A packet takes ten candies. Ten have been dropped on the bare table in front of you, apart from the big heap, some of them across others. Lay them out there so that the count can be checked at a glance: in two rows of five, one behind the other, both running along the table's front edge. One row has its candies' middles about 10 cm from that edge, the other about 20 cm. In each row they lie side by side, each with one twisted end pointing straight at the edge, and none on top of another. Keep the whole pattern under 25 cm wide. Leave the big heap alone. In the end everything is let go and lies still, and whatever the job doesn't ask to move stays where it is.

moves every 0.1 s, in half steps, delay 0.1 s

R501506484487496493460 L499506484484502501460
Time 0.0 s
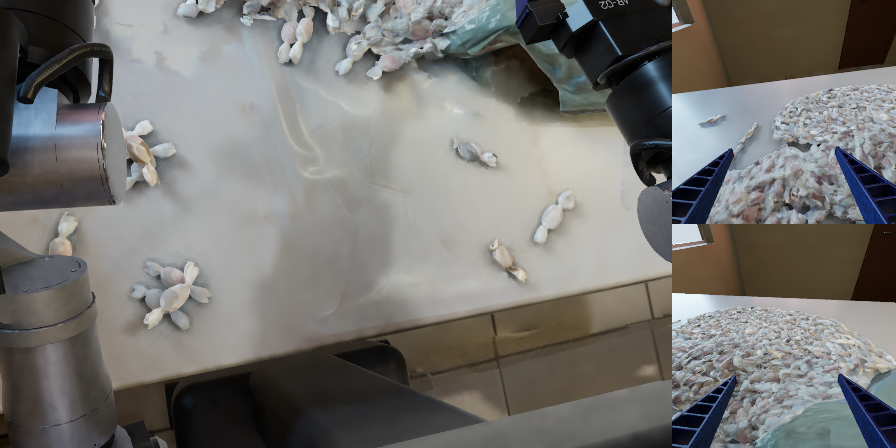C575 R589631333472527592596498530104e633623209 L474630339497525597600504502103e485629209

R502510470475492484460 L499512467467504501460
R503506458473488482460 L493504456465502503460
R501512449473488484466 L495510446465502503467e428478509
R504518446473490484479 L494514441465504503479e423474508
R504518446473490484493 L499520440462506504492
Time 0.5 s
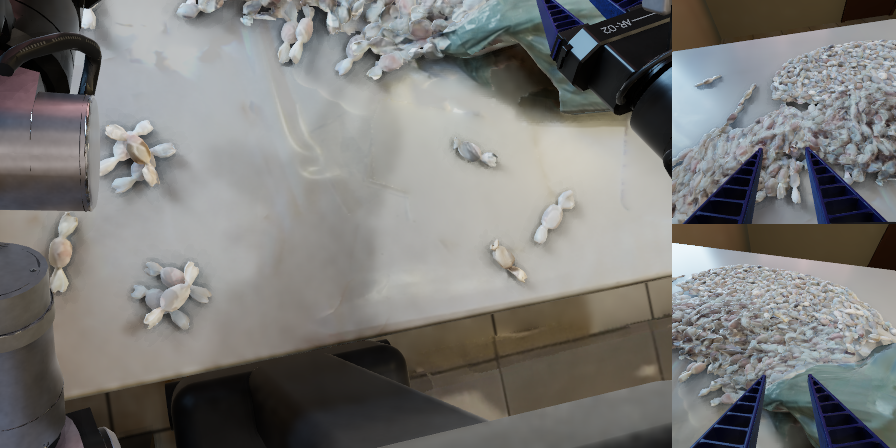C575 R590636322470552580592494538041e641620215 L473636327499553585600504499041e476626212

R504520446471490482500 L498520442463504502500
R503520447471490482500 L496520444465504503500
R501520447473488484500 L494522443465504503500
R504524446473488484500 L494524441463504502500
R504526446471490482500 L494526441463504502500e452466522
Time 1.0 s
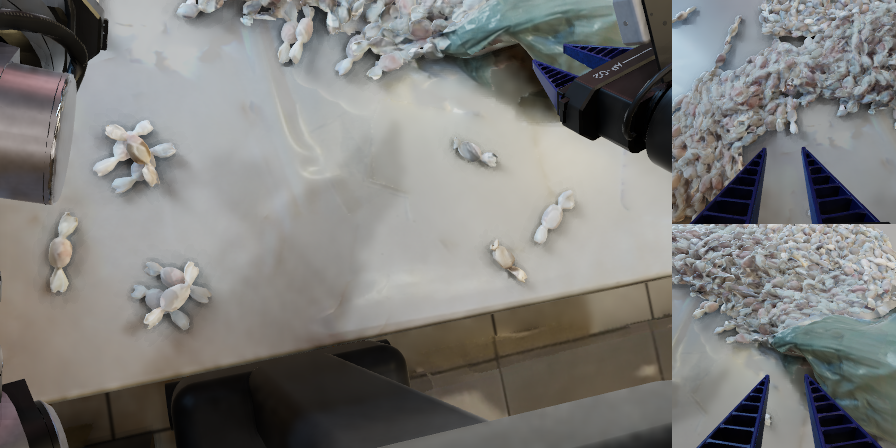C575 R592643306474576559587492549037e646616226 L472643310501580560600505493037e466620217

R502526445471490482500e522474560 L494528441463504502500e449462520
R502526445471488483500e528466559 L493532439460504504500
R508530444471488482500 L495532440461504502500
R506530446471488482500 L495532440461504502500e429432515
R504530444471488483500e518460561 L491534439460504504500e441432518
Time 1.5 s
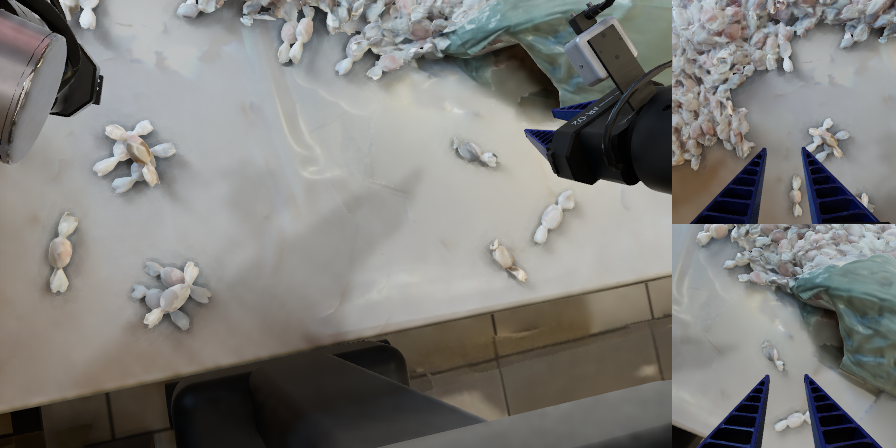C575 R593651291483593533580493559037e650611239 L472651294502596528599502488037e454611222

R506530446471490482500 L491534439460504504500
R507532446471490482500 L493534439460504504500
R507530450471488482500 L493530445479502504500e472466496
R508528453469488481500e491462561 L492526453
R506524460484494488500e501472533 L496524454
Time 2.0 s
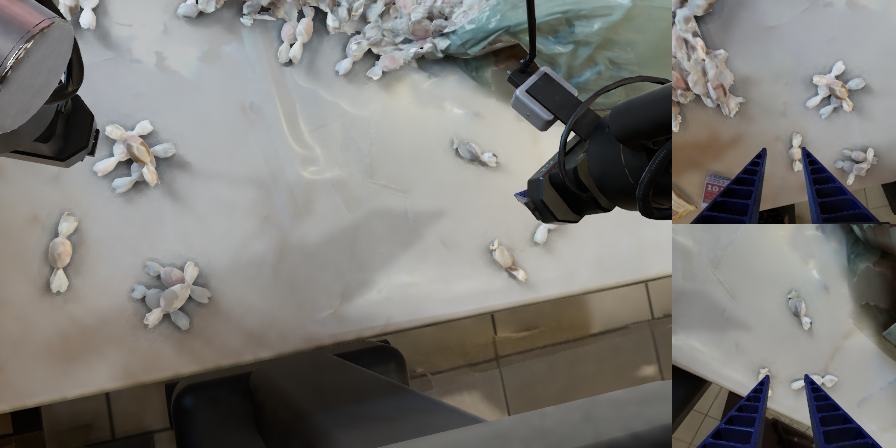C575 R594659276497600504573500568037e651602253 L470659278500600500599500485037e444598225

R505522466 L499522459
R502520464 L497520465e471468471
R501520465e517482498 L497518467e468458477
R502516470e517472508 L497516469
R505512477 L502514474
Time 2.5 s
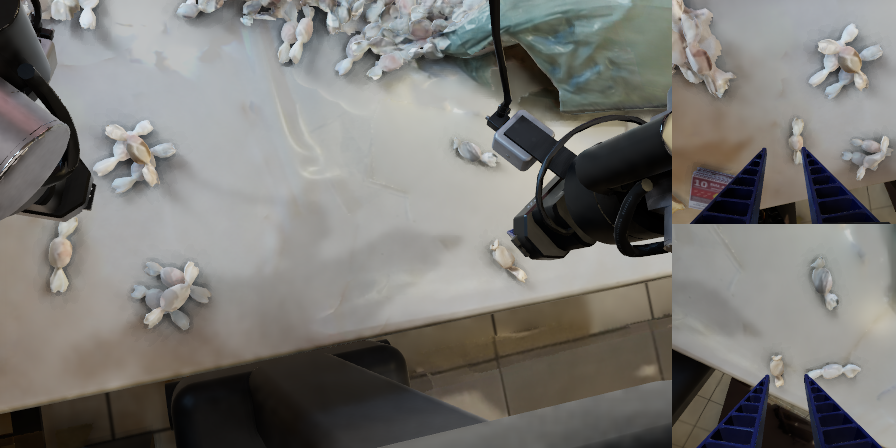C575 R595665267500600500573500569037e653598256 L469665269499600500599501485037e438594216

R502510482 L498512479e486478489
R502510482e509482508 L498512481e486472491
R501510484e509474514 L499510484
R503508486 L501508484
R500506492 L498506489
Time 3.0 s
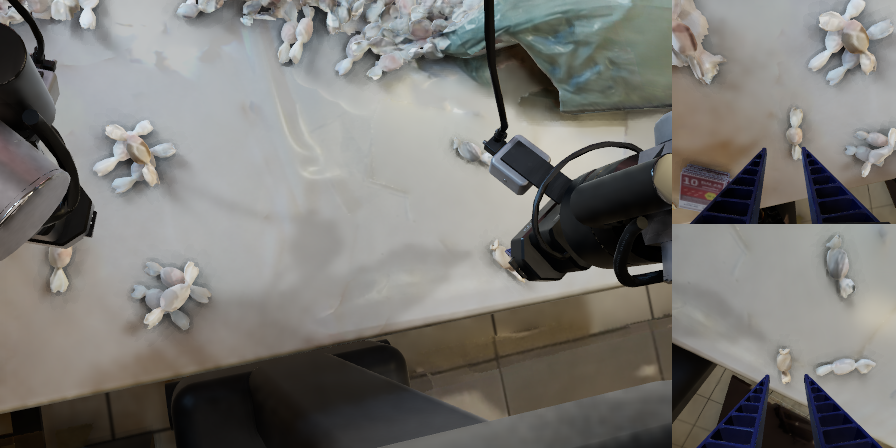C575 R595667262500600500572500569037e655594257 L469667264500600500599500485037e436590213

R500504492 L498504491
R500506490e504482511 L500504492e493484496
R499508487e503480513 L500506490e493484496
R502506490 L501506488
R501502494 L500504492
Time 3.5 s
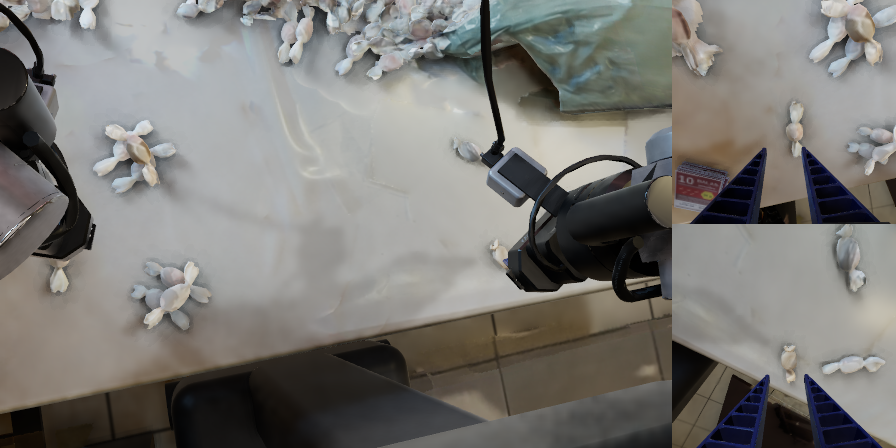C575 R595669259500600500572500569037e655592259 L469669262500600500599500485037e435588211

hold
hold
hold
R500504502 L503504503500498500500
R501510504 L507508504
R503512505 L509510506500496498500
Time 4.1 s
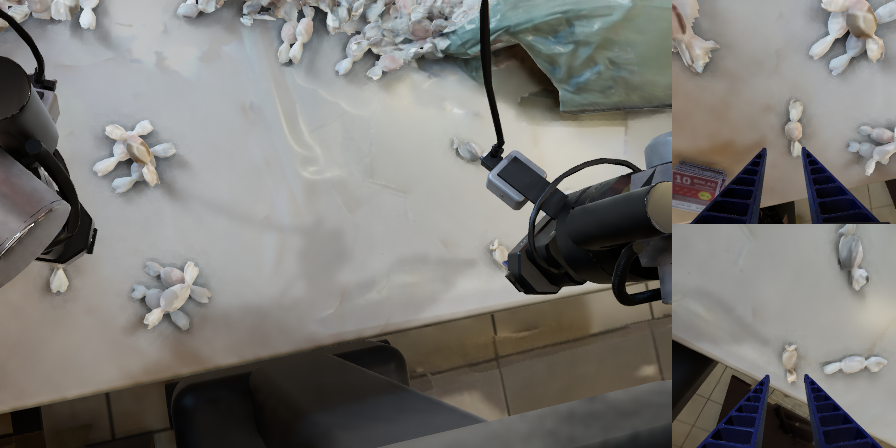C575 R595669259500600500572500569037e655592259 L469670261500600500599500486037e435589211

R501510504 L509510506
R501510504e500488508 L509512506500496500500
R502508502e502486511 L505508505
R503508505 L503508505498498500500
R501512504500502500500 L503512505500496500500
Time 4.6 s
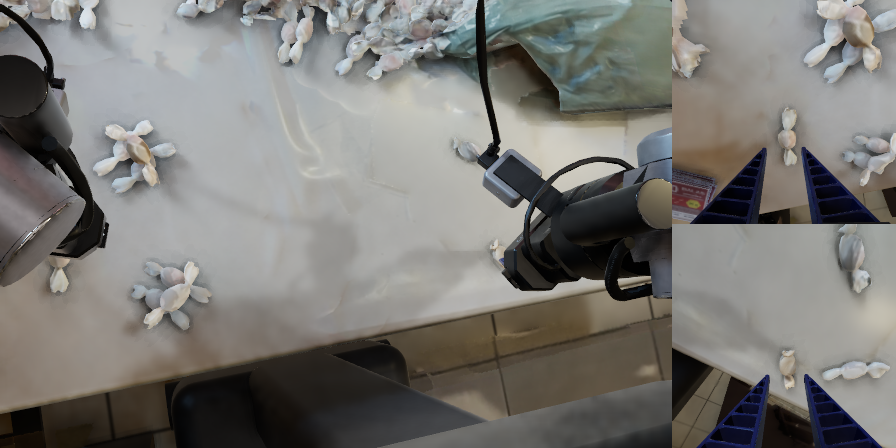C575 R596672260500600500572500569037e655591259 L471672262500600500599500489037e436591212

R499514504 L503514503500496500500
R500514500 L504514501500496500500
R502512498 L502512498
R505512497 L501512494e498496502
R505512495 L499512494e498496502
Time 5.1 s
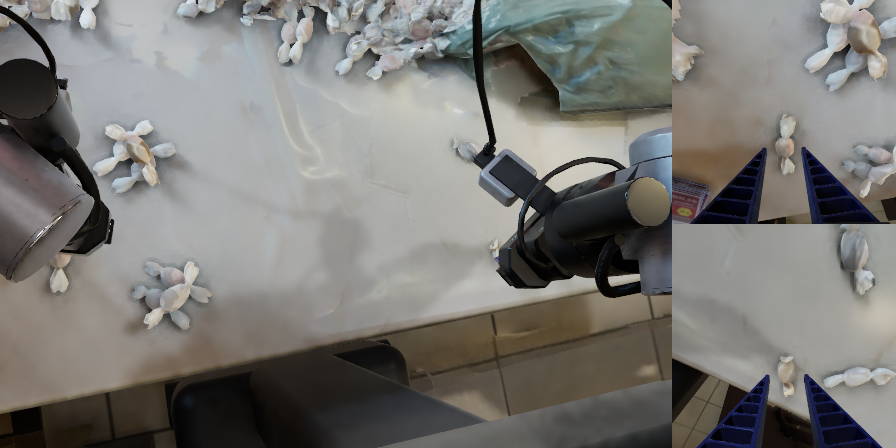C575 R596675260500600500573500569037e655592259 L472675262500600501600500491037e437593212

R507510495 L497510493
R507510495 L499510496
R507510495 L500510492
R505510495 L499510494
R505510497 L500510492
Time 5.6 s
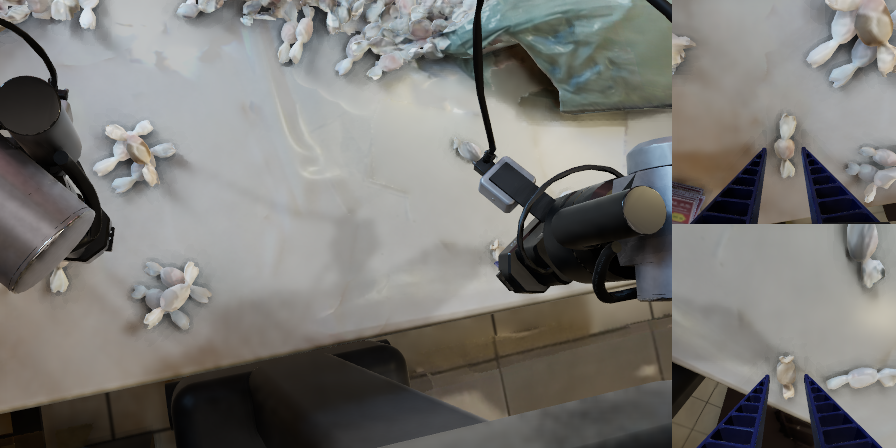C575 R597677259500600500573500569037e656592257 L472678261500600500600500491037e437593211

R507512495 L500512492
R507512495 L500512492
R507510495 L501510494
R505510497 L499510494
R507510495 L499512494
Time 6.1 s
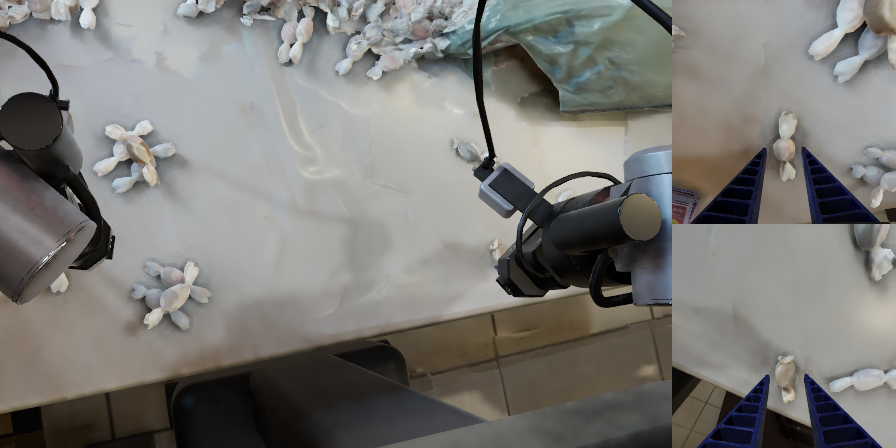C575 R598680258500600500573500569037e657593256 L472680259500600501600500491037e437594210

R507510495 L500512492
R507510495 L502512492
R507512495 L500512492
R500500500 L500500500
hold
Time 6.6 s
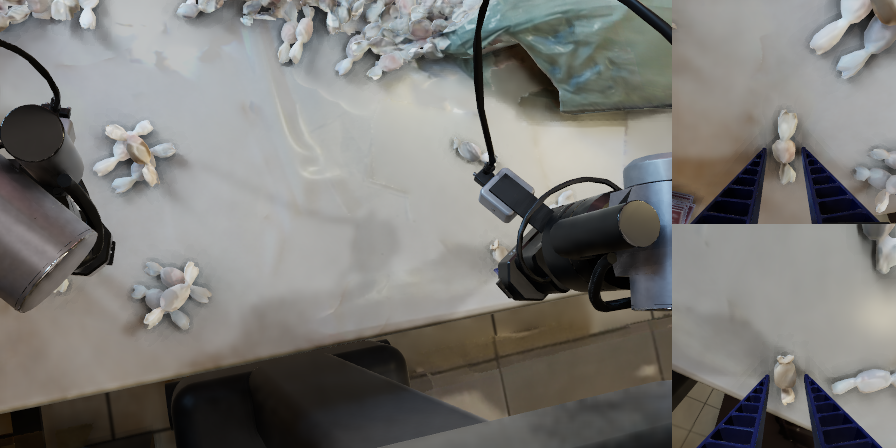C575 R599682257500600501573500569037e658593255 L472682258500600501600500491037e437594209

R500498500 L500498500
hold
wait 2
R500502500
R502506500
R504508499
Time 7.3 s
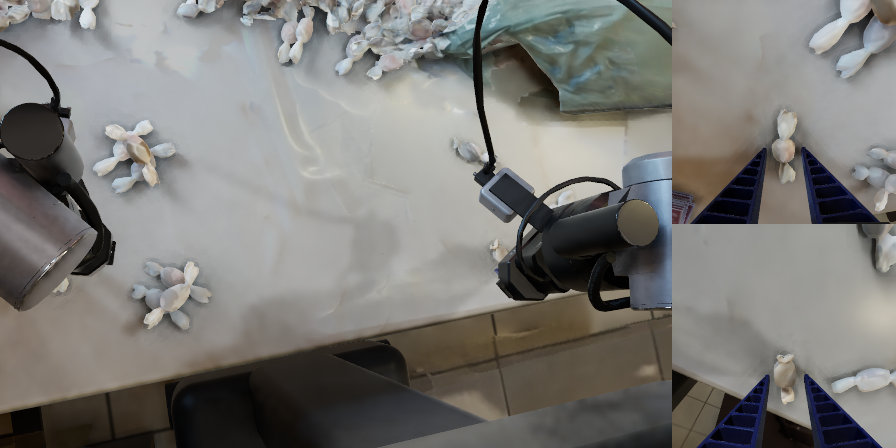C575 R599682257500600500573500569037e658593255 L472681258500600500600500491037e437594209

R500500500
hold
hold
hold
hold
R500500500500500500470 L500500500500500500470
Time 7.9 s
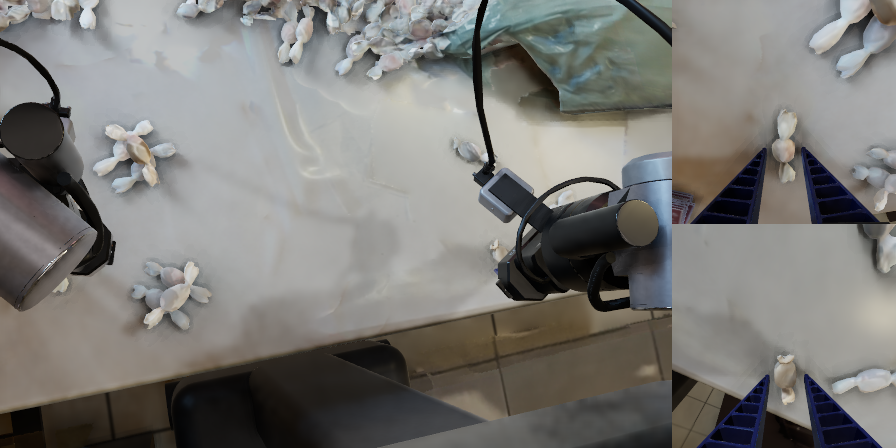C575 R599682257500600500573500569037e658593255 L472681258500600500600500491037e437594209

R500500500500500500470 L500500500500500500470
R502478500500500500484 L498478500500500500484
R502456500500500500491 L500456500500500500492
R497456503500498500491 L526456504502500500492
R497466503500498500491 L551466503502498500492
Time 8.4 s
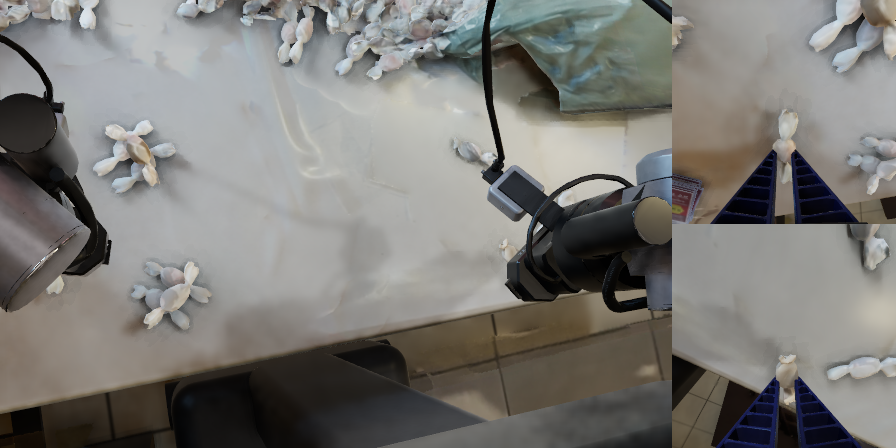C575 R599676257500600499573500569017e658591256 L472676258500600500600500492016e436592210

R500478502 L569480503500498498490
R500488502 L573490502
R500494500 L564496499500500500490
L564498499502498500490
L571500501e524516548
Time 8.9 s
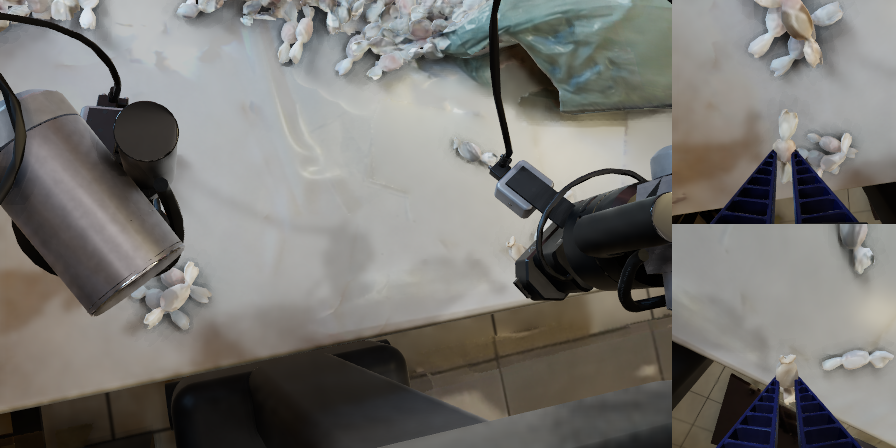C575 R599672257500600500572500569017e658589257 L488672258499600500600501496016e442599218

L564500499500500498490e518504549
L561498501
L570500499500498500490
L564500499
L560500499500498500490e528498551
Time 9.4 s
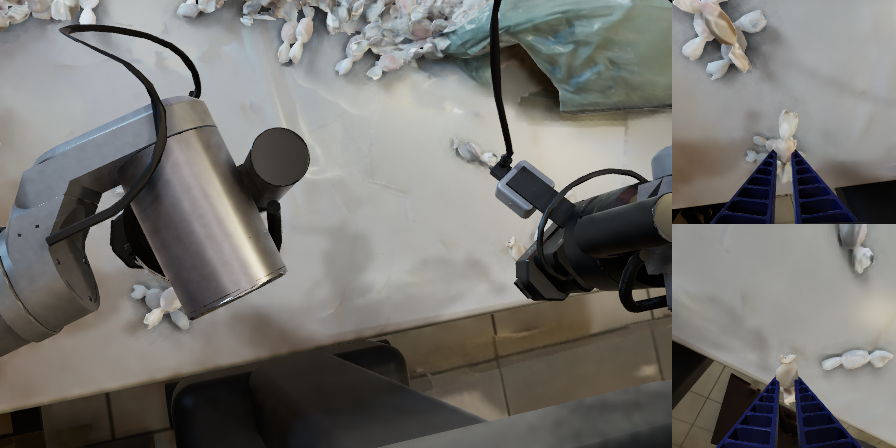C575 R599672257500600500572500569017e658589257 L505672258499600500600501499016e450604229

L566502500e534494561
L559500502500502500490
L559500501500498500490
L565502502500496500490
L564502499500496498490e543494548
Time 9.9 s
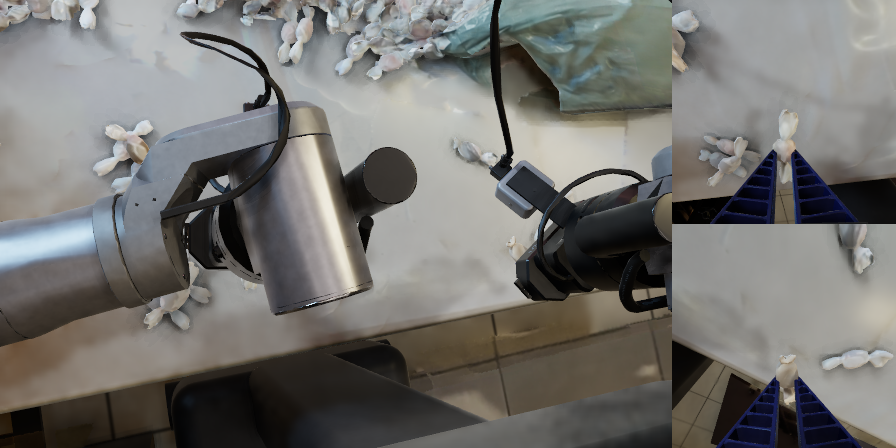C575 R599672257500600500572500569017e659589257 L521672259499600500600501502016e461606240

L555500500e534482550
L547500502500498502490
L545502500500496500490
L539502498500496500490e530486531
L537500498500496500490e527478536
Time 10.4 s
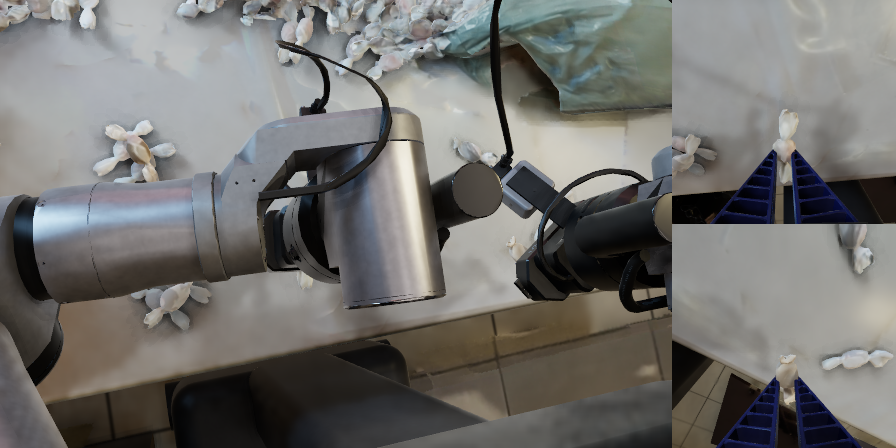C575 R599672257500600500572500569017e659589257 L534672259500600500600500507016e471606248

L530500502
L525502499500496500490
Re501490506 L521502498
Re501490506 L520500500500496500490e514472528
L518500500500496500490e513466534
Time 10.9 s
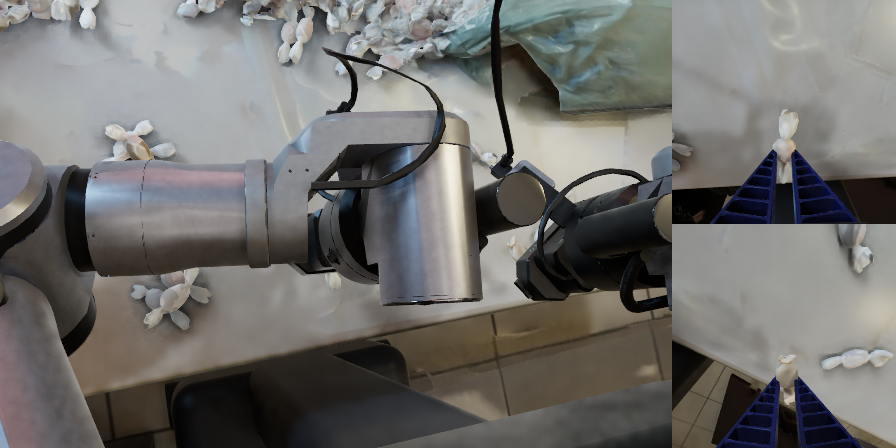C575 R599672257500600500572500569017e658588258 L541672258500600500599500512016e477604253

L513500505502498500490
L511502498
L511502498500498500490
L513502499500496500490e512478519
L513500499500494500490e512474521
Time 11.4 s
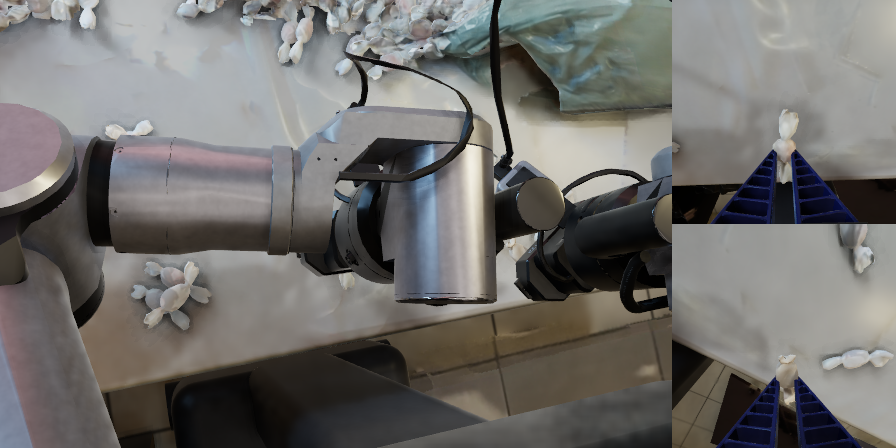C575 R599672257500600500572500569016e658588258 L545672258500600500599500515016e480600257

L509500504
L506502499
L505502497
L500500498
L502500498
